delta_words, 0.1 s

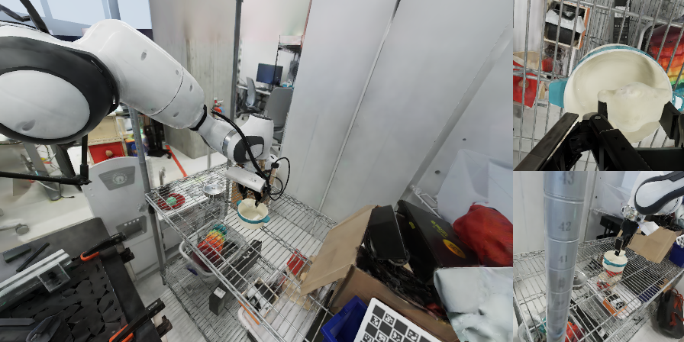R 38 486 598, 1 100 2, -88 0 47, 51. Camera 587, 6 49 87, 99 -12 0

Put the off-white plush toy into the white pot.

R right 9 down 6 away 6 tipnear 1 ccw 2 close 40
